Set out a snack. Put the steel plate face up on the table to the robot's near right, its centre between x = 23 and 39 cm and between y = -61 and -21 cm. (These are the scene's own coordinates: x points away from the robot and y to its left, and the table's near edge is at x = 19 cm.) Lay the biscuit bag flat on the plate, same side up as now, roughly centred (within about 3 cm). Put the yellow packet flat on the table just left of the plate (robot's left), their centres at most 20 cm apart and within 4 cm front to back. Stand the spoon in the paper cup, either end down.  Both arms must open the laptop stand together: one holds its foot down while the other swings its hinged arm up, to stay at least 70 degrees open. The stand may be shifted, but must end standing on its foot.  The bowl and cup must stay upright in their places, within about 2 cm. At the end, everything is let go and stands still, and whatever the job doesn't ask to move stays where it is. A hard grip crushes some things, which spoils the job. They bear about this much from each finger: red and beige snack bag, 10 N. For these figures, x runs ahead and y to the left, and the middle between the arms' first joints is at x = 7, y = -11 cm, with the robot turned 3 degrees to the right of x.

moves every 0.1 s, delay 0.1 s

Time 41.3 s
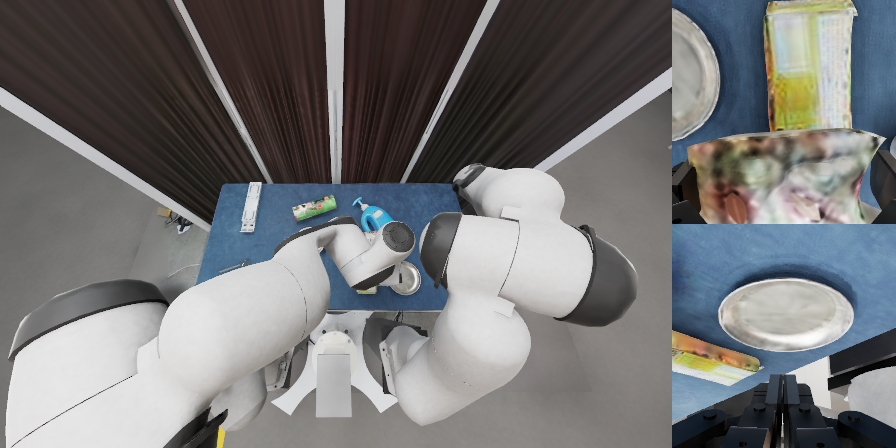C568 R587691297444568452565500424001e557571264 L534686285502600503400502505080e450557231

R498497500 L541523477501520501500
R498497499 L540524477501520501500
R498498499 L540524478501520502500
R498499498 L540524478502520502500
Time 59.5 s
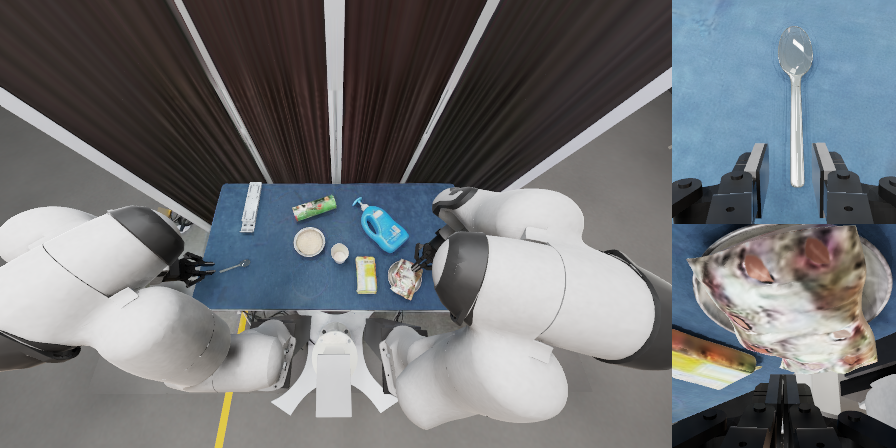C568 R571700284444568453565501424001e557565254 L373707288555581520532501405024e418567261

L515528499
L512525497
L509522496
L507518497
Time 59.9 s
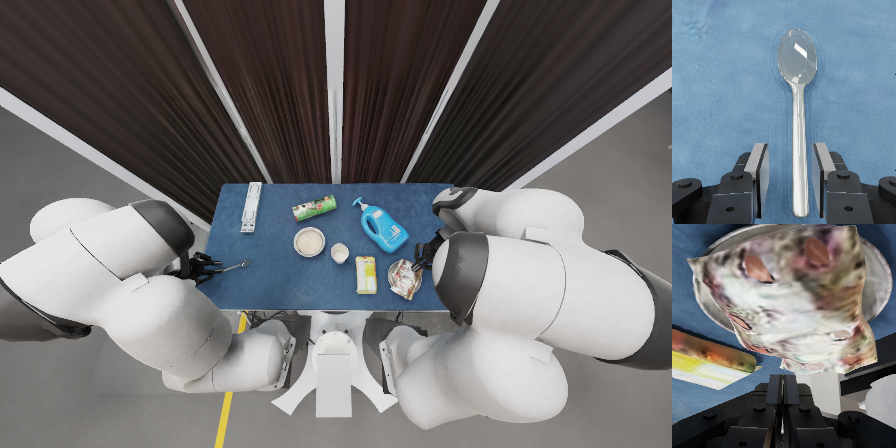C568 R571700284444568453565501424001e557565254 L378713290557580519532500405024e418570266

L506514497
L505512497
L505511497
L504508496
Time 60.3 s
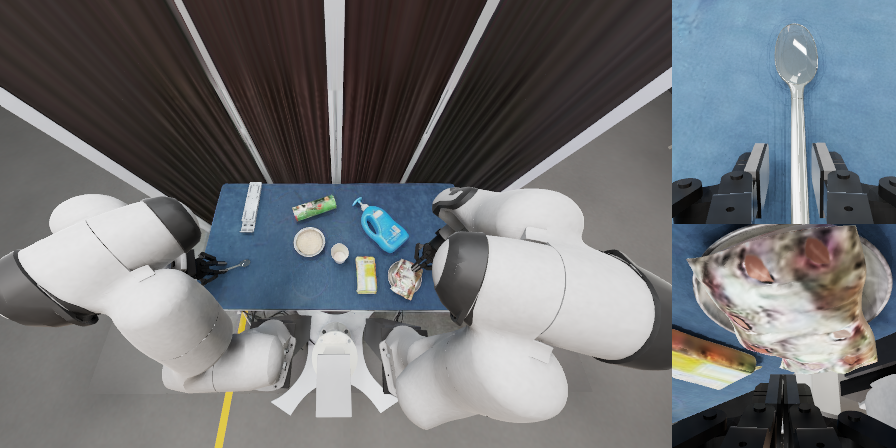C568 R571700284444568453565501424001e557565254 L380717291557580519532500405024e418573269

L503508496
L503508496
L502507496
L502506495
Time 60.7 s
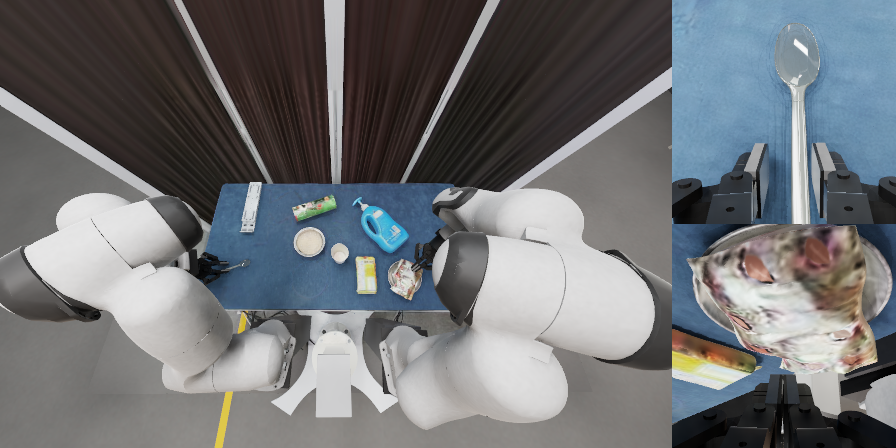C568 R571700284444568453565501424001e557565254 L381719291557580519532500405024e418573270

L501505495
L501504495
L501503495
L501503495
L501503495
L501503495
L501503495
L501503495
L501503495
L501503495
L501503495
L501503495
L501503495
L501502494
L501501494
L501501494499500503476
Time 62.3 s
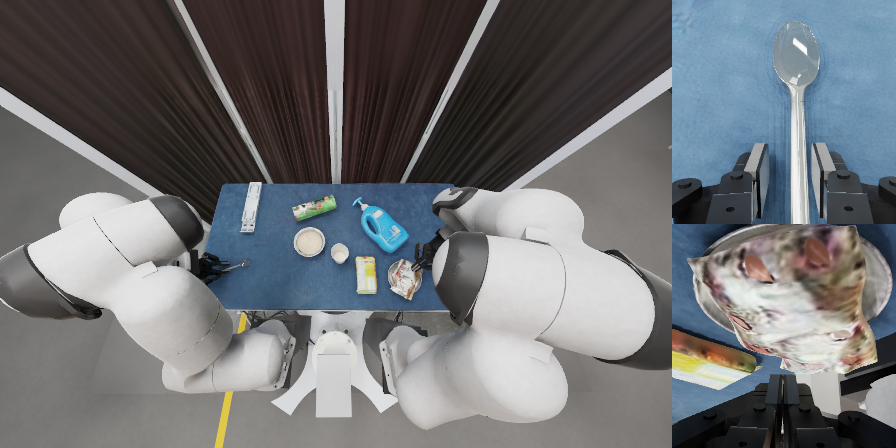C568 R571700284444568453565501424001e557565254 L381720291557580519532500405024e418574271

L501501494499500503476
L501502494499500503479
L502502496499500502493
L502502496499500502492
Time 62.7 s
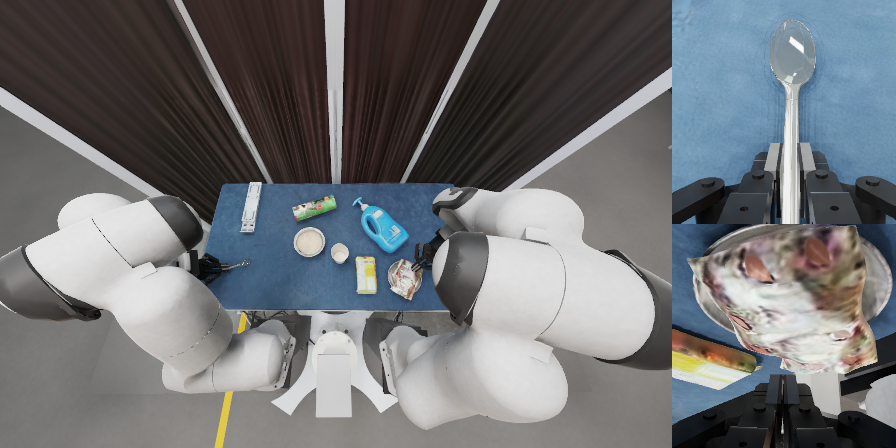C568 R571700284444568453565501424001e557565254 L381719291556580519532500405008e418573271

L502502496499500502492
L502502496
L502502496
L502502496
L502502496
L502502496
L502502496
L502502496
L502502496
L502502496
L502502496
L502502496
L502502496
L502502496
L502502496
L502502496
L502502496
L502502496
L502500496
L502498496
L503492496
L504487497
L506476500
L509466503
L514455508
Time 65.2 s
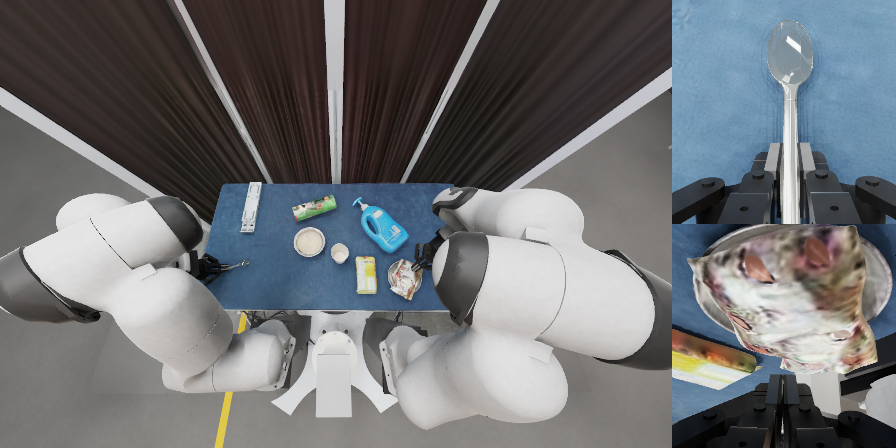C568 R571700284444568453565501424001e557565254 L380718290555581518531500405008e419572269

L518448512
L520448513
L521451512
L520461508502498499492
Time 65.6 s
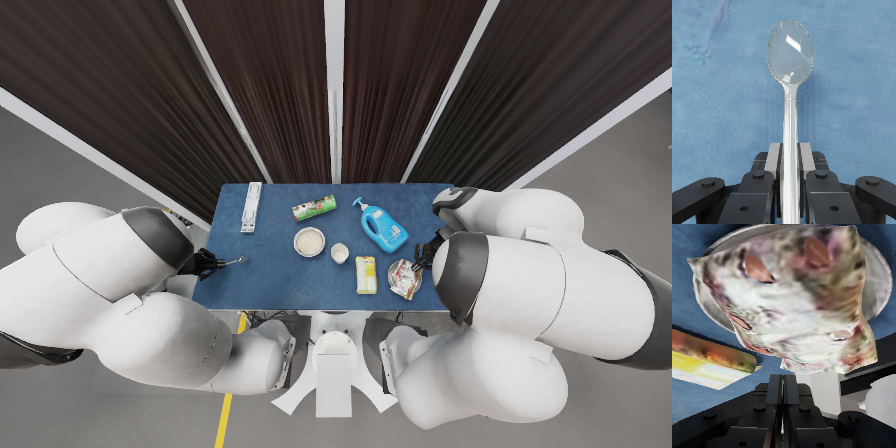C568 R571700284444568453565501424001e557565254 L382708293554583516530499405008e422565258

L518469505502498498492
L515480502
L512487499
L509492497
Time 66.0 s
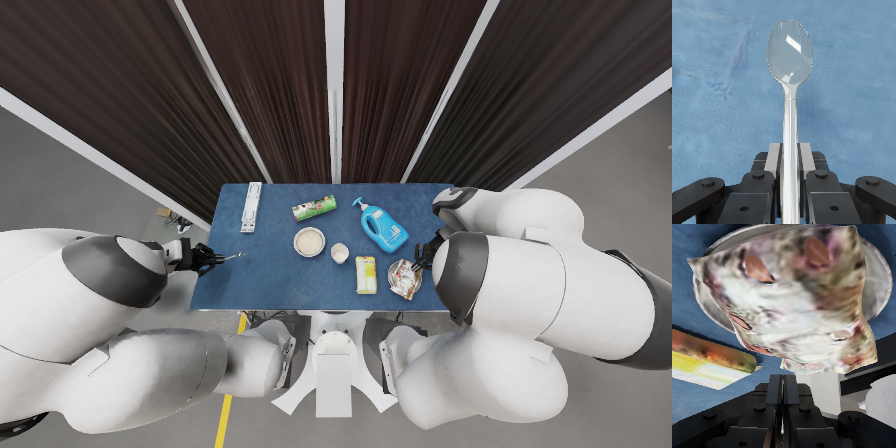C568 R571700284444568453565501424001e557565254 L385700296555582519532501405008e421560246

L507494497
L507494497
L506494498
L506494499
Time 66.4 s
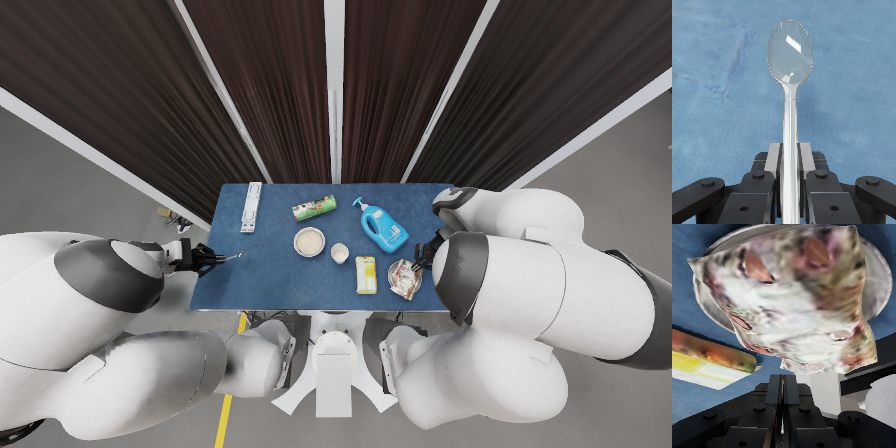C568 R571700284444568453565501424001e557565254 L385700295555582518532500405008e421559244

L505494501
L503495501
L501497500
hold
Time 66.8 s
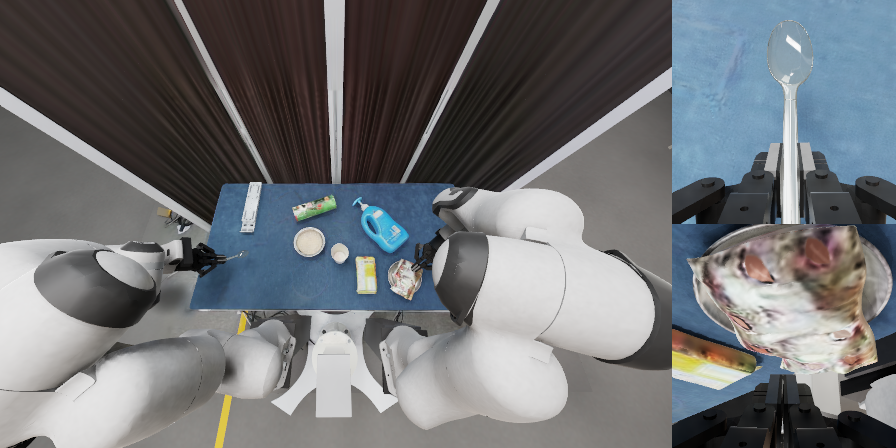C568 R571700284444568453565501424001e557565254 L387699295555581519532500405008e420559241

hold
L499502500
L499502500
L499502500
L499502500
L499502500
L499502500
L499502500
L502501501498500502492
L506500502498500503492
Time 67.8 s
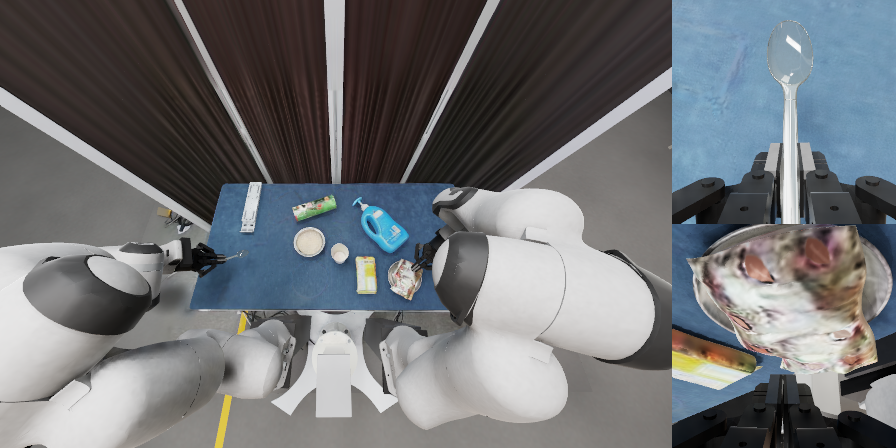C568 R571700284444568453565501424001e557565254 L387698295555581519532501405008e420558239

L516498506497499506492
L526493510497498508492
L538487515497497510492
L547482519499496511492
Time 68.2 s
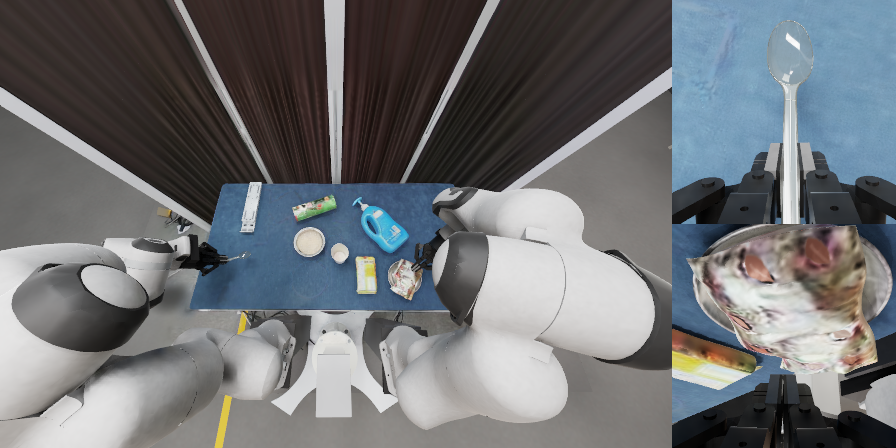C568 R571700284444568453565501424001e557565254 L389700295547587511532495405008e420558235

L551479520500496511492
L551479517499496512492
L548481513498495512492
L544484510496495513492
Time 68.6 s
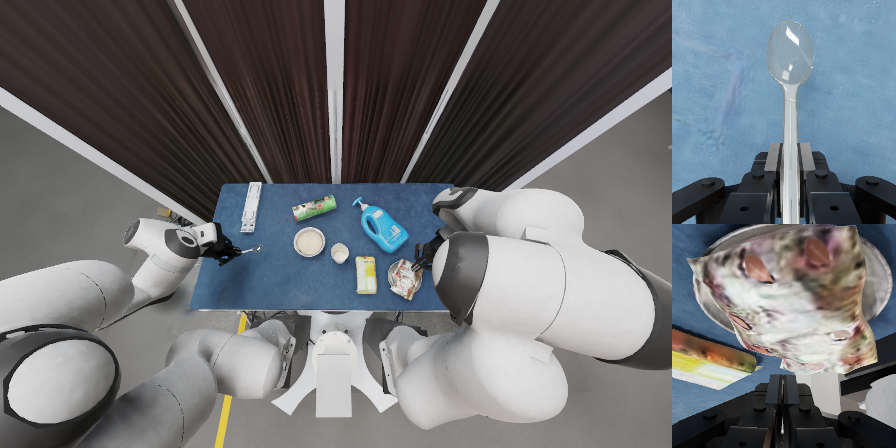C568 R571700284444568453565501424001e557565254 L403696302534594508535495407008e421556221

L542486509495496513492
L540488508494496514492
L539488509494496514492
L538489509493496515492
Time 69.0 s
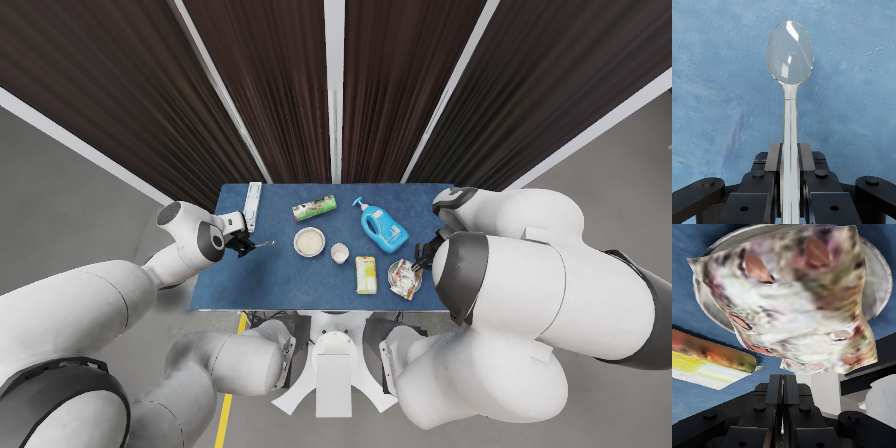C568 R571700284444568453565501424001e557565254 L417692307519598503539495408008e425556217

L537488508493496515492
L535487508492495514492
L534485506491495514492
L532485505490496514492
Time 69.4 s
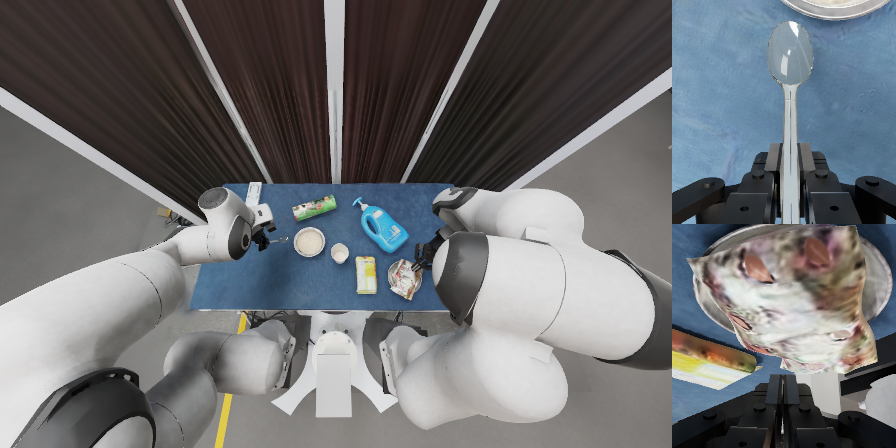C568 R571700284444568453565501424001e557565254 L431689310504600498543497410008e431555217

L533485502490496514492
L534485499490496514492
L536486496490496513492
L538487495490496513492
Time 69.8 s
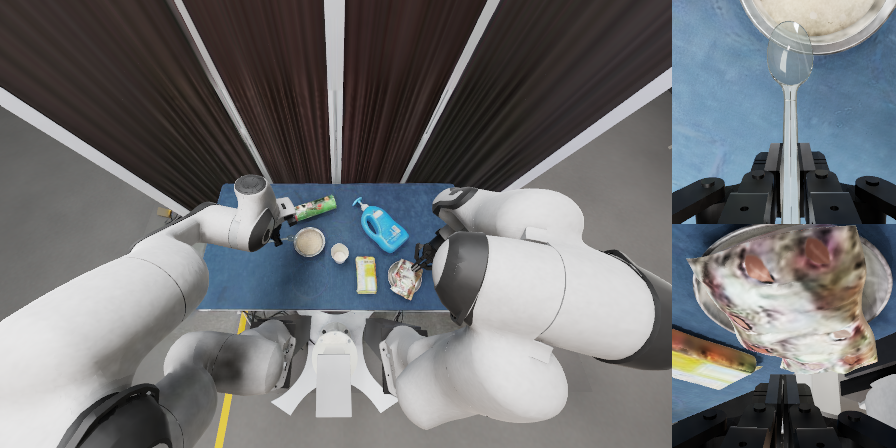C568 R571700284444568453565501424001e557565254 L443684310490599492547498412008e435555217

L539487495489497513492
L539487495489497514492
L539487496489496514492
L540488496489496514492
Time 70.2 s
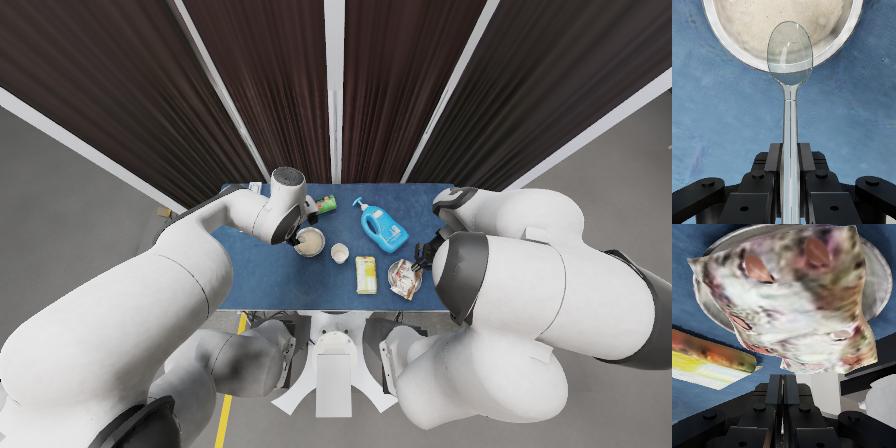C568 R571700284444568453565501424001e557565254 L455679308478596486550499413008e438555219

L540488497489496514492
L540488497488496514492
L541487497488496514492
L542487498488496514492
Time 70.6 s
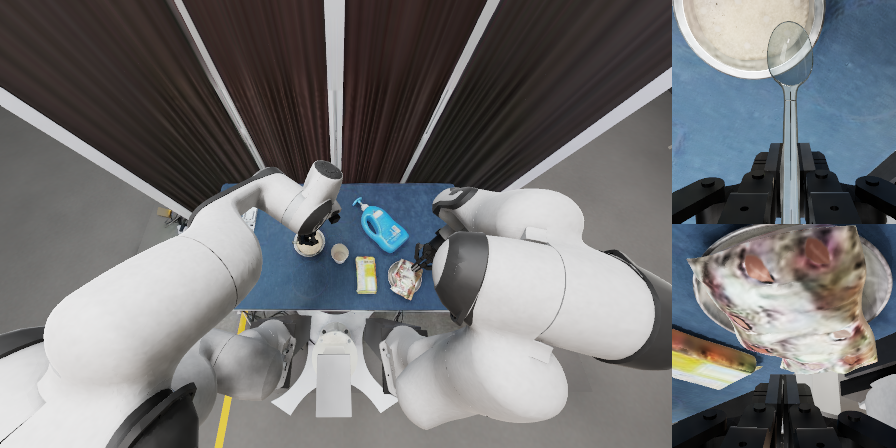C568 R571700284444568453565501424001e557565254 L468674305466592479553500415008e442556226

L542487498489497514492
L542487498489497514492
L541490498490497512492
L539493497490497511492
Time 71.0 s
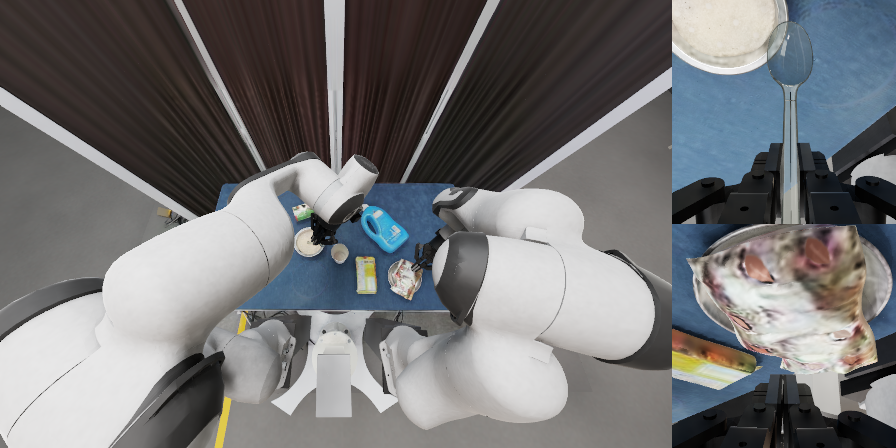C568 R571700284444568453565501424001e557565254 L481669303456585472555501416008e447557236

L535500497492497509492
L531504497493498507492
L524511497494498505492
L519515497494499504492
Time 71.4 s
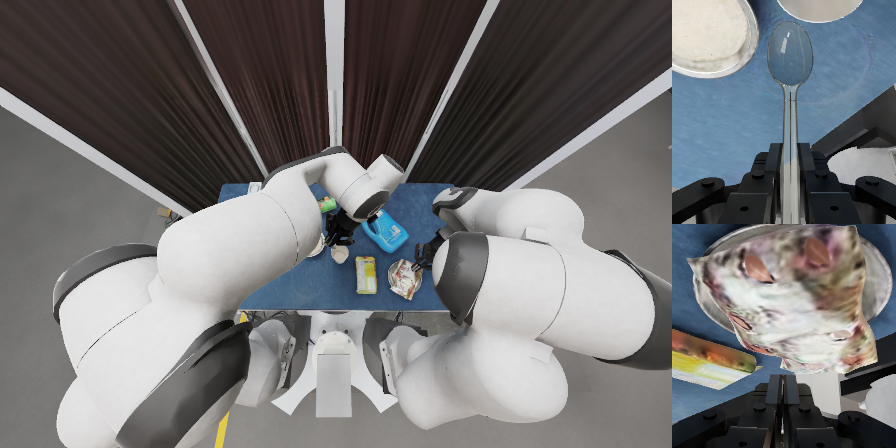C568 R571700284444568453565501424001e557565254 L492669301451581468556501417008e452560244

L511521498495499503492
L506525499495499503492
L503531500496499502492
L502536502497499501492
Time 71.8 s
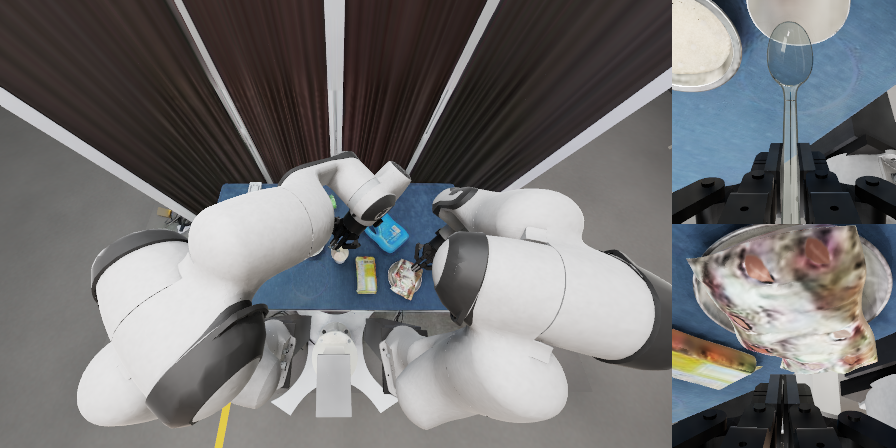C568 R571700284444568453565501424001e557565254 L496674300449579466557501418008e455562250

L501539502
L499537501
L497534500
L496524500
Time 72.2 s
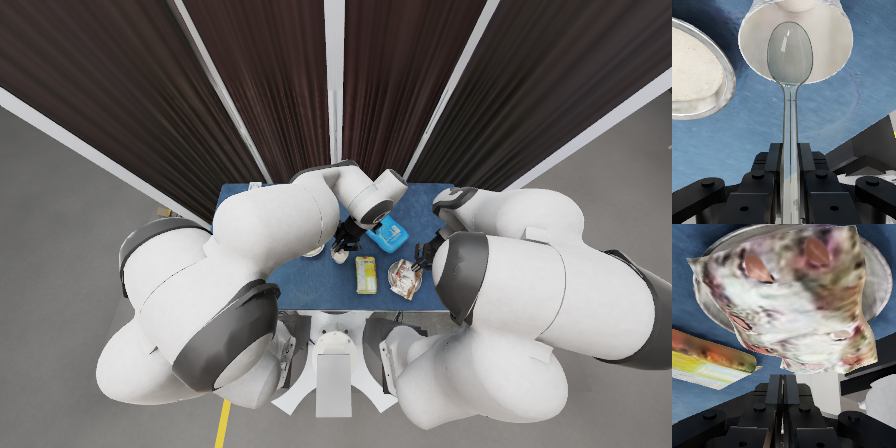C568 R571700284444568453565501424001e557565254 L497684300450579465557500418008e457565255

L496519500
L496516500
L496515500
L496515500
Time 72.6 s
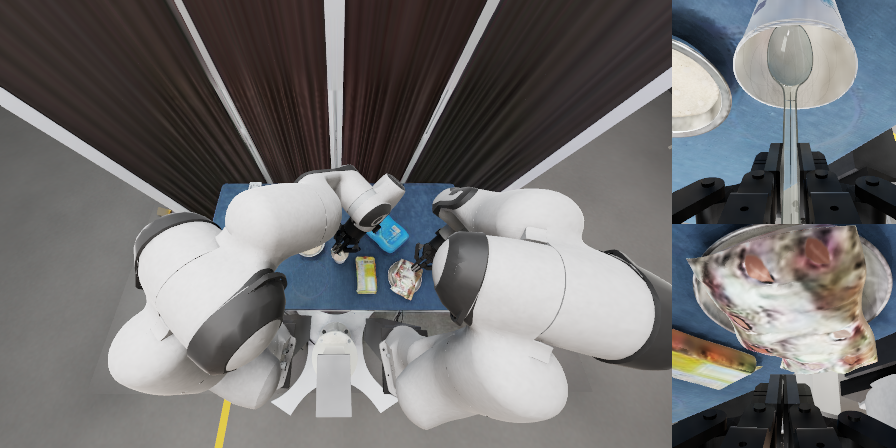C568 R571700284444568453565501424001e557565254 L497689300450579465557500418008e458567258

L495516500
L495516500
L495516500
L496514500
